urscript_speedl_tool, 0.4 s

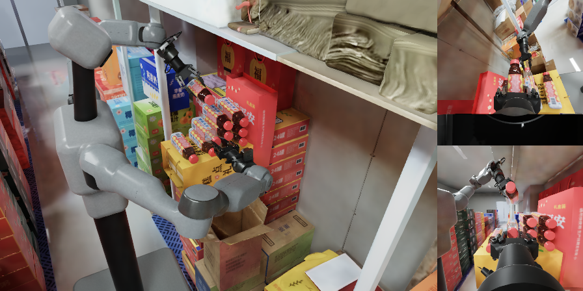R -13 721 1119, -49 4 87, 87 1 49, 38. L -80 556 1245, 64 74 -22, -75 54 -38, 56. Camera 1428, 0 55 83, 100 0 0

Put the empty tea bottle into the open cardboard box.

speedl(in_tool([0.018, -0.005, -0.049, -0.04, -0.11, 0.01]), a=5) # right
rq_move(181) # right
speedl(in_tool([0.001, 0.034, 0.002, -0.13, -0.02, -0.10]), a=5) # left
rq_move(147) # left
